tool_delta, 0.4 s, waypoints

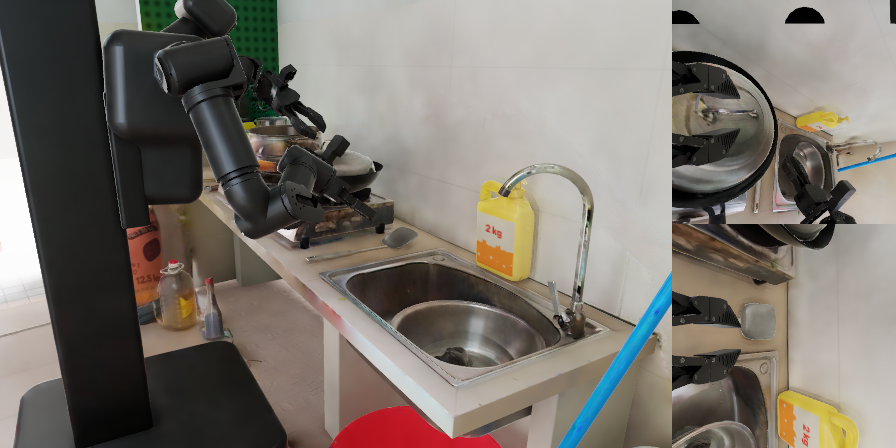R 90 404 1358, 69 62 38, 47 0 -88, 31. L -58 214 1648, 72 60 -35, -62 31 -72, 43. Camera 709, 0 30 95, 100 0 0

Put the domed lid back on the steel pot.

R500500500500500500501 L495498544498502498483
